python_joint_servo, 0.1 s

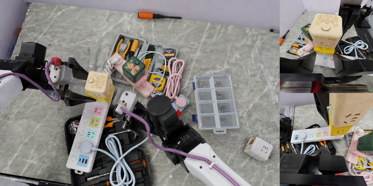R joints 45 100 58 13 -30 -13, 280 80 134, 19 89 -41, 97 -22 -3, 0. L joints 4 104 71 -49 78 81, 347 170 159, 10 -97 -21, -99 -10 1, 62. Camera 157 -3 787, 30 5 -95, 15 -99 0
right.servo_j([0.779, 1.747, 1.018, 0.225, -0.526, -0.230])
right.gripper.move(0.000)
left.servo_j([0.069, 1.812, 1.235, -0.860, 1.353, 1.416])
left.gripper.move(0.062)

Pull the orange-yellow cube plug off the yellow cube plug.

right.servo_j([0.689, 1.672, 1.144, -0.010, -0.667, -0.350])
left.servo_j([0.070, 1.686, 1.093, -0.574, 1.363, 1.162])
left.gripper.move(0.044)
